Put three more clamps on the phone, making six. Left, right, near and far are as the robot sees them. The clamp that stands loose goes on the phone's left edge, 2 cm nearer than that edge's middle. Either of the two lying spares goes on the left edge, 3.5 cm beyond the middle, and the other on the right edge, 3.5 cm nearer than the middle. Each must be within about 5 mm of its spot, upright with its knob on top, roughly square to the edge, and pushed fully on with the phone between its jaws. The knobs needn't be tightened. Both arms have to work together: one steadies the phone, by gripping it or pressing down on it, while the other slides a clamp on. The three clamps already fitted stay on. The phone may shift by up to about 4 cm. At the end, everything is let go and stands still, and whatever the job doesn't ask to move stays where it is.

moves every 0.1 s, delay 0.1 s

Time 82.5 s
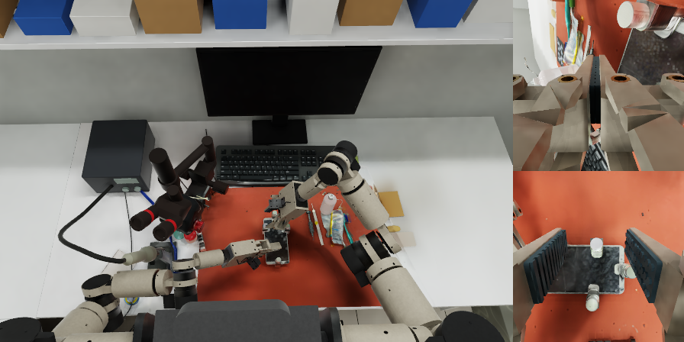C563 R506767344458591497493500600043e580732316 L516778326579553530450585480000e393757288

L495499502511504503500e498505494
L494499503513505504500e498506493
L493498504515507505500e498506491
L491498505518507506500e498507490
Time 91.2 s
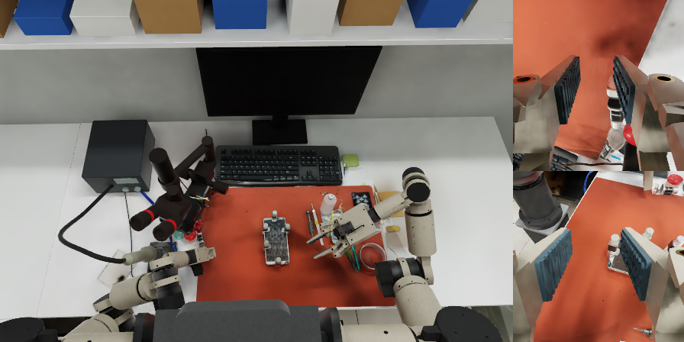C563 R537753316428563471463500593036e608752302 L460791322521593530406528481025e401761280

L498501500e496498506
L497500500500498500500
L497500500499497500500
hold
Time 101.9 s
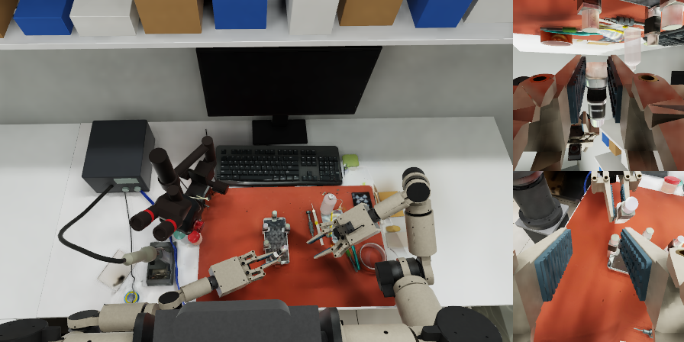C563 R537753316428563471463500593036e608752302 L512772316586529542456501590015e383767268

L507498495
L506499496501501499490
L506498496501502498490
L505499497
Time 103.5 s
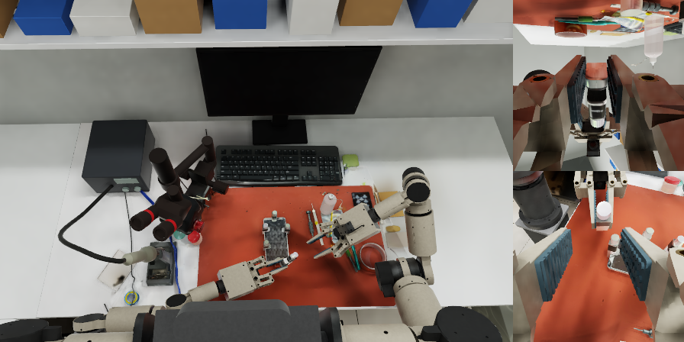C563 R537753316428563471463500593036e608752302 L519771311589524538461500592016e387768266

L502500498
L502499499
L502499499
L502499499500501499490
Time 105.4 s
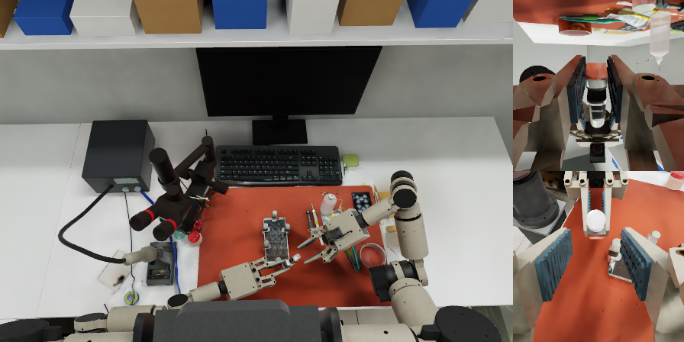C563 R530758314430566472463500593036e604754301 L521770310590523536463500593016e388768266

R492506497500500498500
R491506496
R491506496501499499500
R494504498
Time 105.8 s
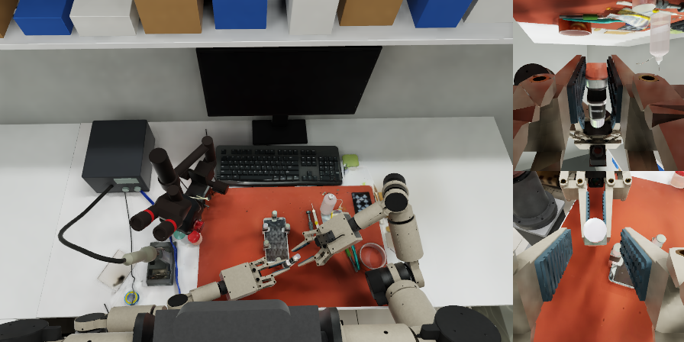C563 R526760312432568473463500593036e602755300 L521770310590523536463500593016e388768266

R495503498
R495505498
R496504498
R498502499
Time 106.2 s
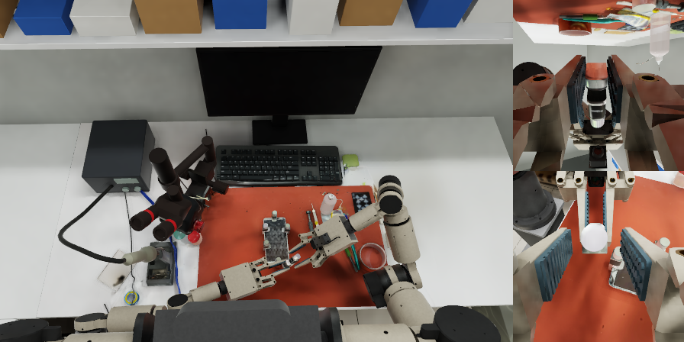C563 R524762312432568473463500593036e600755299 L521770310590523536463500593016e388768266

R498501499
hold
hold
R500500500500500500491
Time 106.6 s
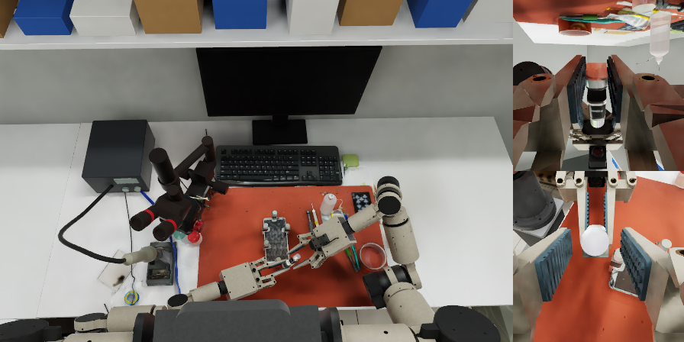C563 R524762311432568473462500593036e600756299 L521770310590523536463500593016e388768266

R500500500500500500491
R500500500500500500481
R500500500500500500482
R500500500500500500484
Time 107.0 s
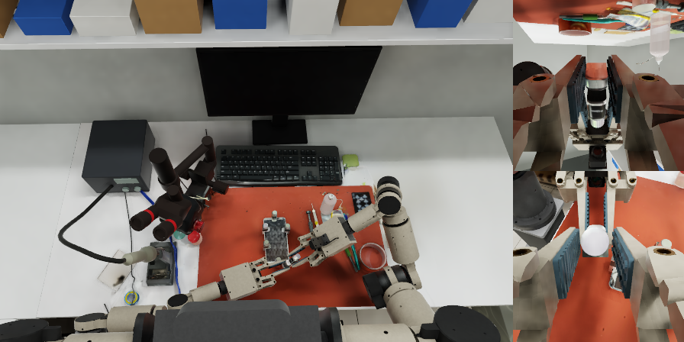C563 R524762311432568473462500593020e600756299 L521770310590523536463500593016e388768266

R500500500500500500488
R500500500500500500493
R500500500500500500493
R500500500500500500493 L500500500500500500514
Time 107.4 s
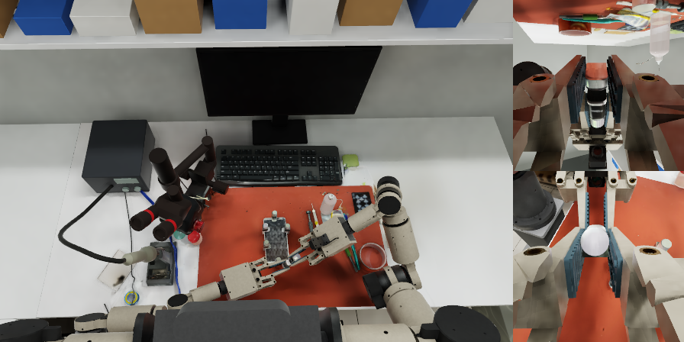C563 R524762311432568473462500593016e600756299 L521770310590523536463500593016e388768266

L500500500500500500513
L500500500500500500511
hold
hold
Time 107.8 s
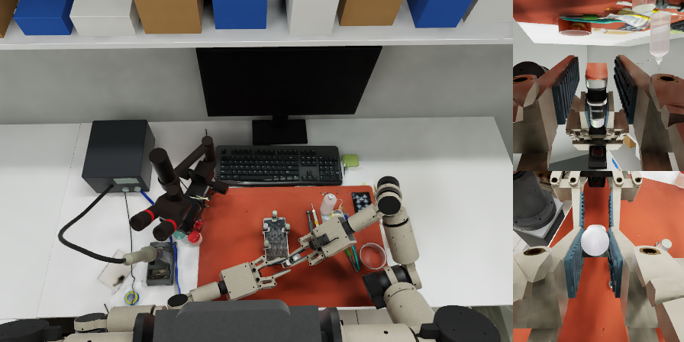C563 R524762311432568473462500593016e600756299 L521770310590523536463500593027e387768266

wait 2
R501498500
R501497501 L499500500
R501495501 L498499499
R501494501 L498499499
R501495501 L498500499
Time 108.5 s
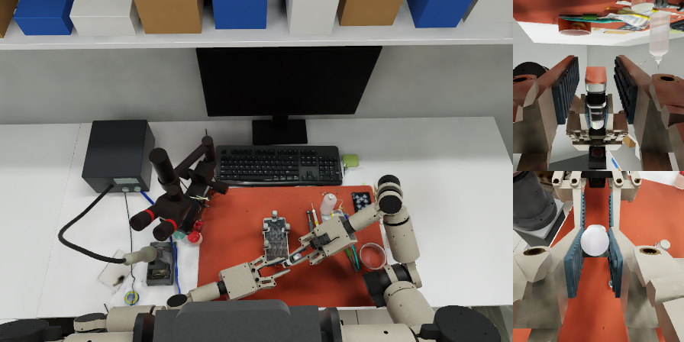C563 R524761311432568473462500593016e600755300 L520770310590523536463500593027e387768266

R502496500 L498500499
R502496500 L498500500
R501497501
R500497501 L499500500
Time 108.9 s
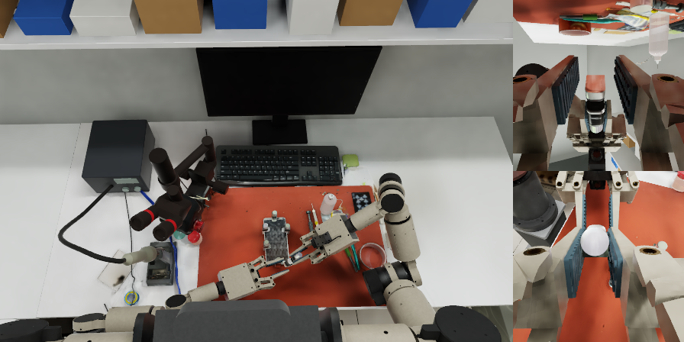C563 R524759311432568473462500593016e600754301 L519770309590524536462500593027e386768266

R500497500 L499499499
R501497500 L499499499
R501497501 L498500500
R501498501
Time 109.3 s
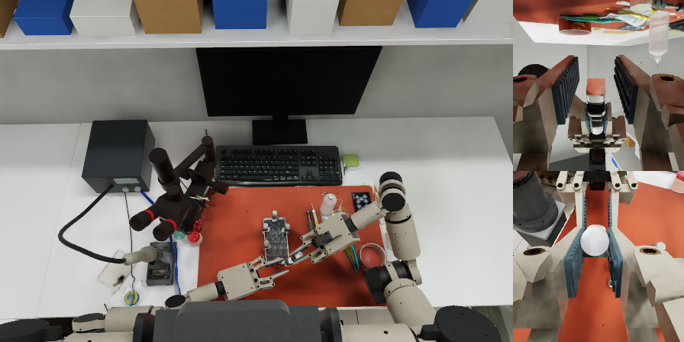C563 R525758312432568473462500593016e600753301 L519770309590523536463500593027e386768266

R501498500 L499500499
R501497500
R500497500 L499500500
R500498501 L499499500
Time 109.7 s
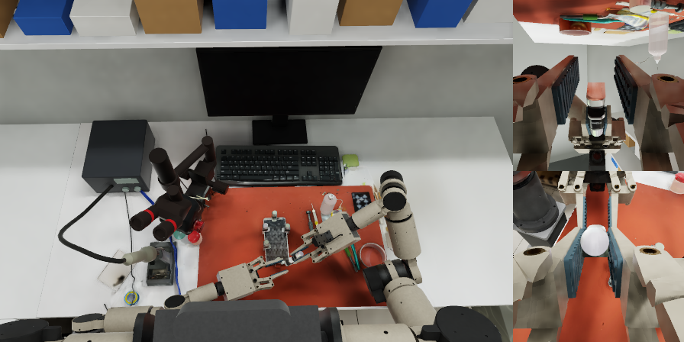C563 R525757312432568473462500593016e600753302 L519770309590523536463500593027e386768266

R501498501 L499499499
R501498500 L499500499
R501498500 L498500500
R501498500
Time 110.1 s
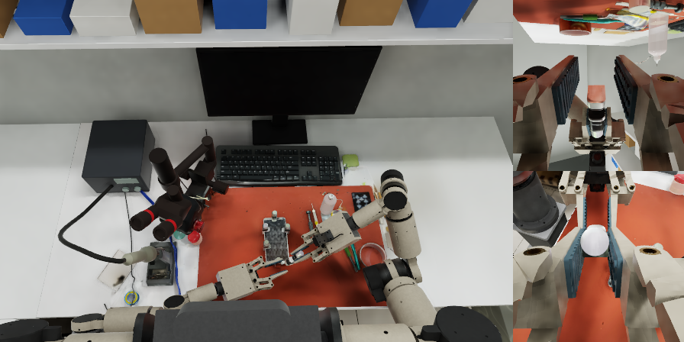C563 R525756312432568473462500593016e600752303 L518770309590523536463500593027e385768266

R500498501
R500498501
hold
hold
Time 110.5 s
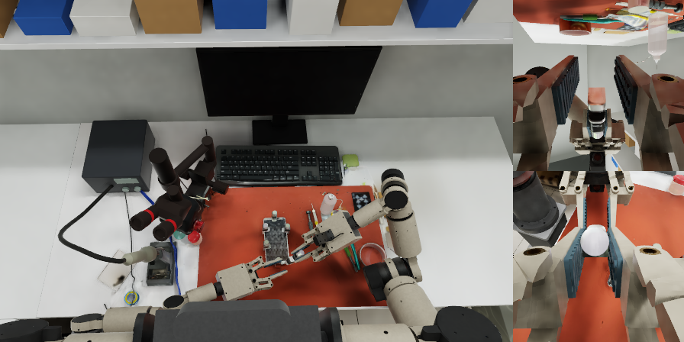C563 R525756312432568473462500593016e600752303 L518770309590523536463500593027e385768266

hold
R501502502500502498490 L497502501500500501500
R502504504500503496490 L494504503499500502500
R503505506501503495490 L491505505499500503492
R503506507502503494490 L490506506499499504492
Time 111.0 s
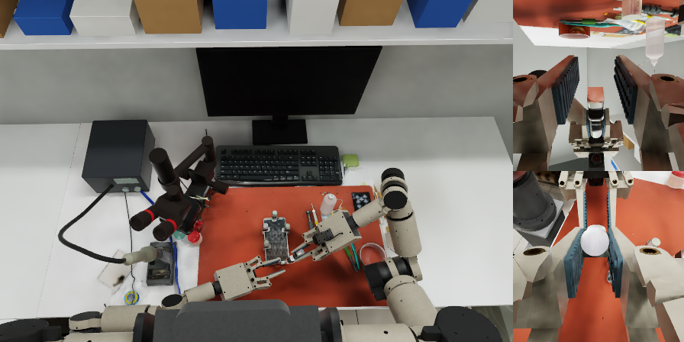C563 R526757314435571476466501594016e600751304 L516771310589526536463500593025e383767268

R503507507501504494490 L490507507498499505494
R502506506501504495490 L491506505499500504500
R503505506501503495489 L491505505499500503491
R503506507501503494493 L490506506498499504491
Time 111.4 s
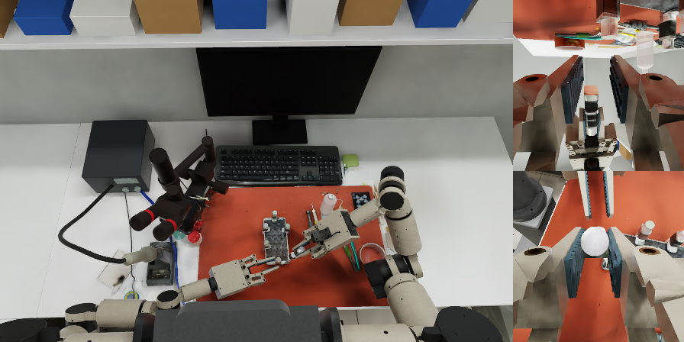C563 R527759316439577480471502596016e600750305 L512774312588532536462500592019e381766273

R503506507501504494493 L490507507499499505493
R503506507501504494493 L490507506499500504500
R503506507502504494490 L489506506498500504500
R503507508502504493490 L490507507498499504495
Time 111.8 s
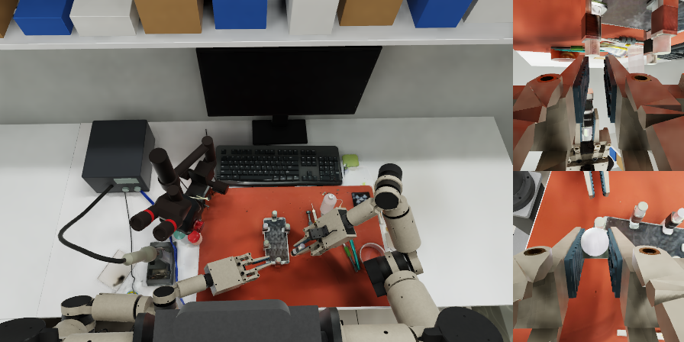C563 R528762319445582485477502597016e599747307 L507777314585539536461500592011e378763277

R504508509501505492490 L492508507499499504495
R504508509501505492490 L492509507499499505500
R503508508502504493490 L492507507499500504500
R503509507502504494490 L498507506499500503496
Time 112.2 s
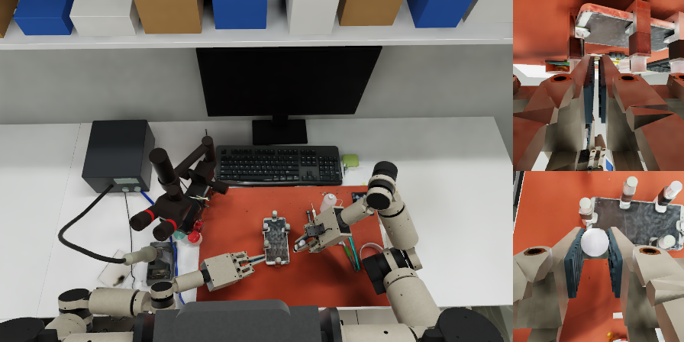C563 R530766323454588491484502599016e598745309 L504780317582545536460500592003e377761281

R503510507501504494490 L502508507
R503511508501504493490 L503507506499500501500
R502509506501503495490 L502506505
R501510503501502497490e495505496 L505505504
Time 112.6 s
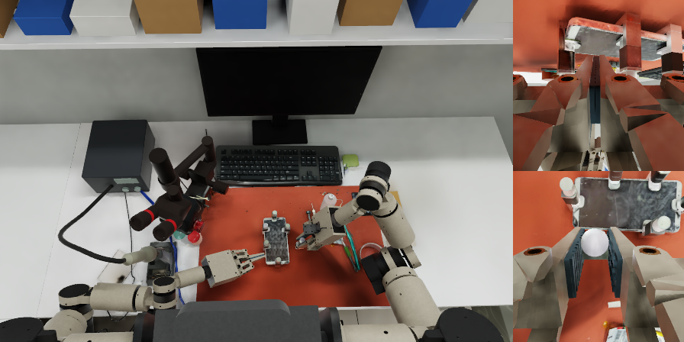C563 R531770326462592495490501599016e597744310 L504784320580548535460500591000e377760283

R500513502e495508494 L508506503
R499514501500501498490 L509506503
R500513502 L509505503500499501500
R500509501500501499490 L507504503
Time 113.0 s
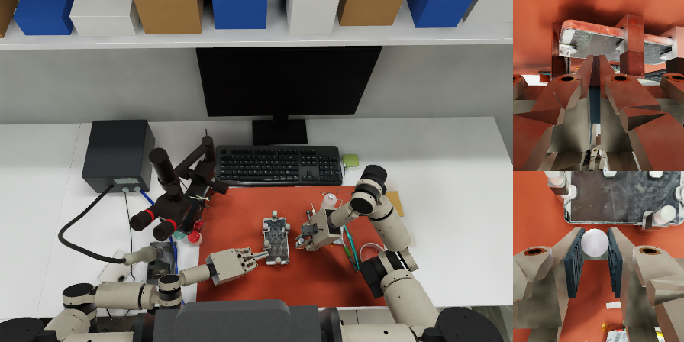C563 R531775328465594497492500600016e596746308 L507786322580548536459500591000e380760283

R500509500 L505503502
R500510500 L504503501
R500510500 L504502501
R500509500 L503502501
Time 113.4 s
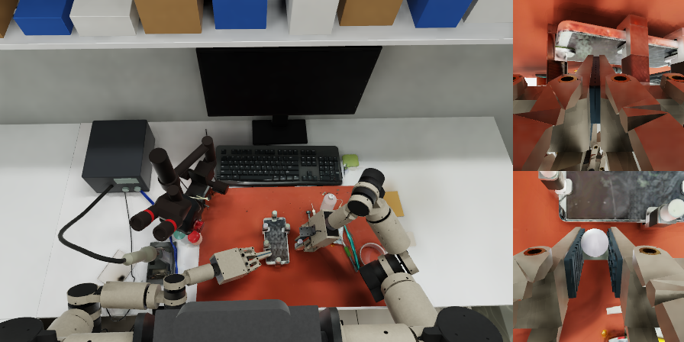C563 R531779328465594498493500600016e596748307 L509788323580549536459500591000e382760284

R500508500 L503502501
R500507500 L503502501
R500506499 L503502501
R500505499 L502502501
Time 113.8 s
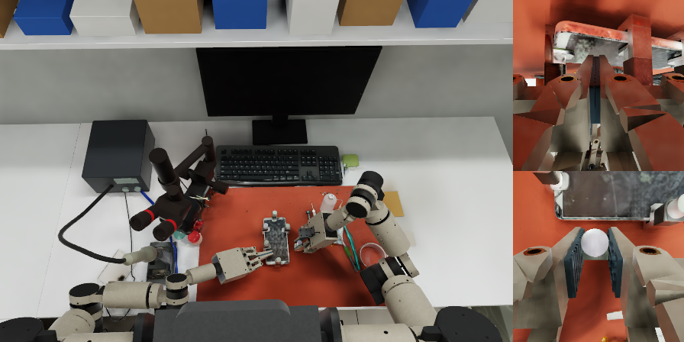C563 R530783328465594497493500600016e597750305 L510789323580549536459500591000e384760284

R500505500
R500505500 L501501500
R500504500 L501502500
R500504500
